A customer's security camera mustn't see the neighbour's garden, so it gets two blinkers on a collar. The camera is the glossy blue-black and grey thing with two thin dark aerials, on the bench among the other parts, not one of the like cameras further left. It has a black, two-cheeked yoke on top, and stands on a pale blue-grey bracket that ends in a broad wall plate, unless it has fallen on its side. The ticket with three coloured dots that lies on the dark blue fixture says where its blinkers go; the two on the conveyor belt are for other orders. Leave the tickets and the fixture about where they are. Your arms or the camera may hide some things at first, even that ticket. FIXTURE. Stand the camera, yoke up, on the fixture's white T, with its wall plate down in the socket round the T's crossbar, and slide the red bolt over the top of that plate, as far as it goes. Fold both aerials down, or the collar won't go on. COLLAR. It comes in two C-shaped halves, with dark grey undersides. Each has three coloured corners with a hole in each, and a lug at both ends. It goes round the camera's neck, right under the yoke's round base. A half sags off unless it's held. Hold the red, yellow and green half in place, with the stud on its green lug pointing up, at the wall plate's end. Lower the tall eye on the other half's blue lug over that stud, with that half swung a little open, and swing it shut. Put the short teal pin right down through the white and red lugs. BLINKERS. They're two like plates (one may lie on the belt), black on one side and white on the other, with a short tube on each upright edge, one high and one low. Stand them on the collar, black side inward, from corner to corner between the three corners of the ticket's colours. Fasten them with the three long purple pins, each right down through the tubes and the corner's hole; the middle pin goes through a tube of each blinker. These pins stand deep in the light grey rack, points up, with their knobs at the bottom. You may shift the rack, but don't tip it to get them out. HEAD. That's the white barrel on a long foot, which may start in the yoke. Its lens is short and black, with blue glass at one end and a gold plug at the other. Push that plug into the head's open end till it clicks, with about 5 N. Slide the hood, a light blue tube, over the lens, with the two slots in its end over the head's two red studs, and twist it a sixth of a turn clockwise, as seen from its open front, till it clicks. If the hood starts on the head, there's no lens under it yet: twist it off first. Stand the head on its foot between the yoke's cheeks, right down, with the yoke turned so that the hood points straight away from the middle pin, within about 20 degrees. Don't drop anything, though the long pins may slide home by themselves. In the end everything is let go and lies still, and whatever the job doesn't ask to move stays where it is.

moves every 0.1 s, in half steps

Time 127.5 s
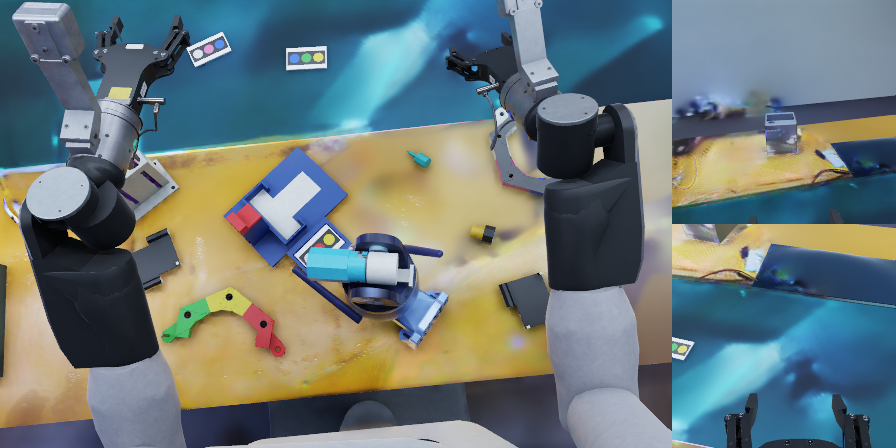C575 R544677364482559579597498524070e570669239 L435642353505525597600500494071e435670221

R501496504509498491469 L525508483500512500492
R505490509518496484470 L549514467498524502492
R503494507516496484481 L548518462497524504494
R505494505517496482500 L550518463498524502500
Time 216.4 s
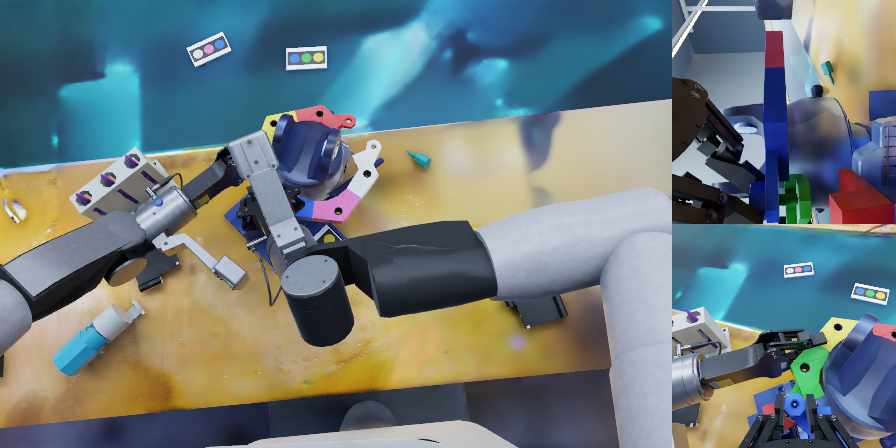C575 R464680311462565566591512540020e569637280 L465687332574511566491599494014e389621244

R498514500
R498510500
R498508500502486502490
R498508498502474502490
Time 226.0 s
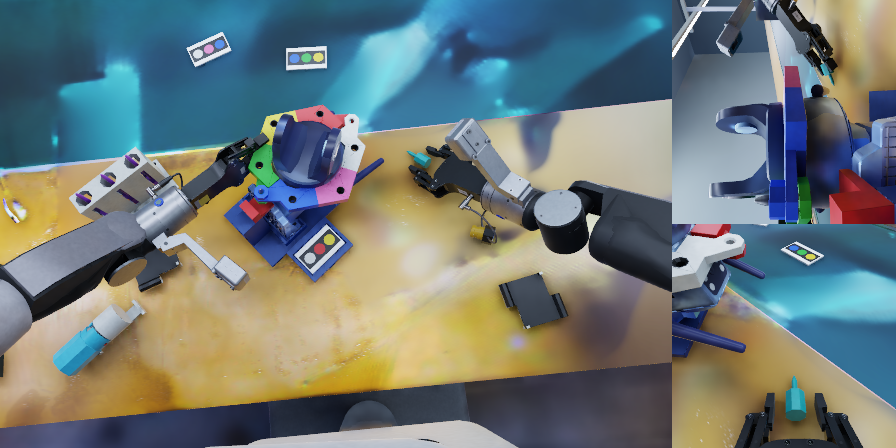C575 R526715333438556555567502574031e613625257 L465687332575511566491599494014e389621244

R500500500498500500463
R500498502500500500476
R500498502500500500484
R500498502500500500484
R500500500500500500484
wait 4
R496462499501496496490
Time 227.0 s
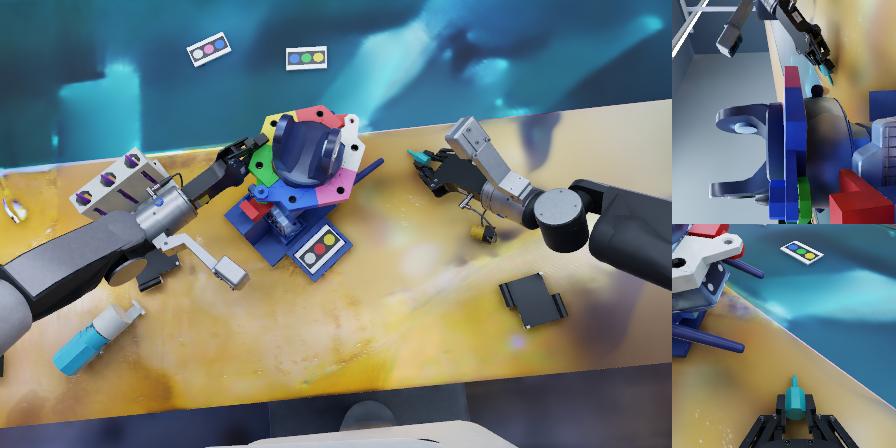C575 R526715334438556555567502574017e613625257 L465687332575511566491599494014e389621244

R492422501501490492490
R484408512504480484490
R480422515503474478490
R476428515503472478490
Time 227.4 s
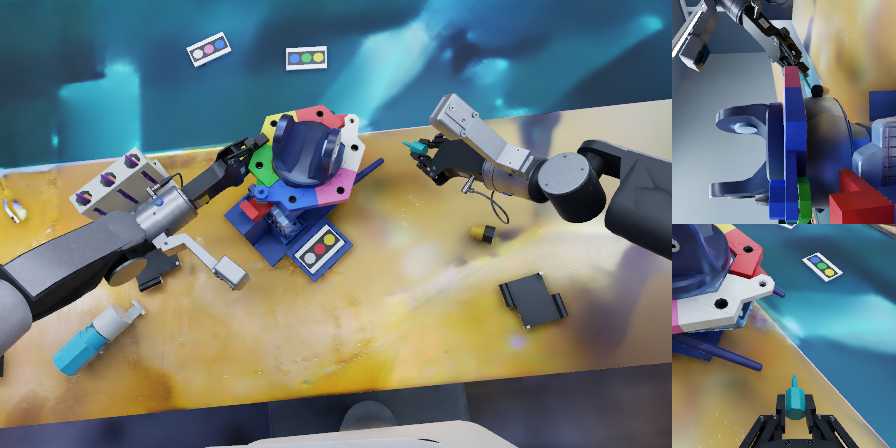C575 R523700333438565544554494584017e615616258 L465687332575511566491599494014e389621244

R475430517503470478490
R474436514503470476490
R473438516505470477490
R472446514503470478490e477482535
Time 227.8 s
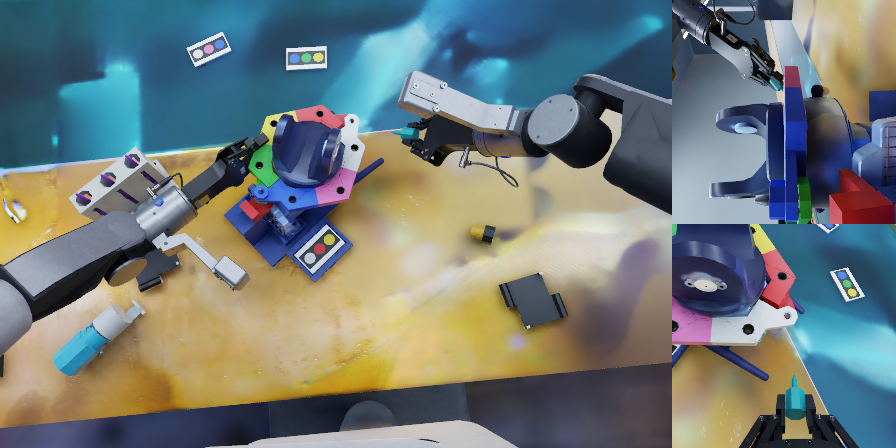C575 R518689335443576531532486594017e612610264 L465687332575511566491599494014e389621244

R475452517503472478490e470482538
R474456514503472478490
R474458514503470476490
R474464514503470476490
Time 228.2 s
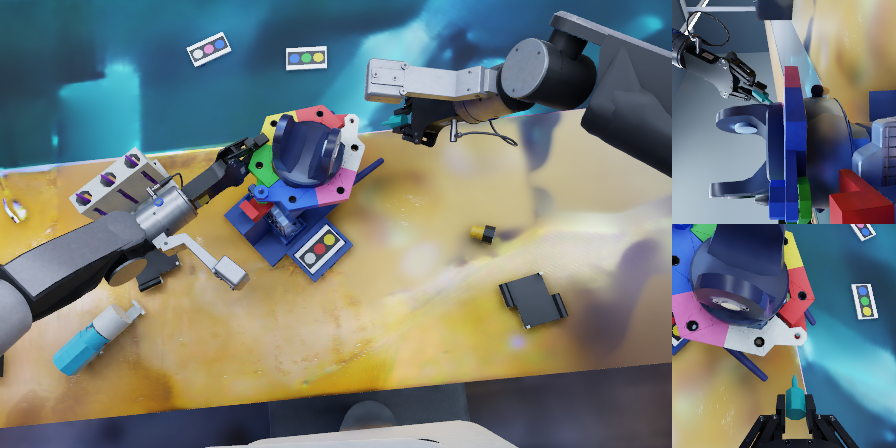C575 R514683336450584521511482598017e606606271 L465687332575511566491599494014e389621244

R476468515503472476490
R476474513502472474490
R476476513502470474490
R474480512503470476490
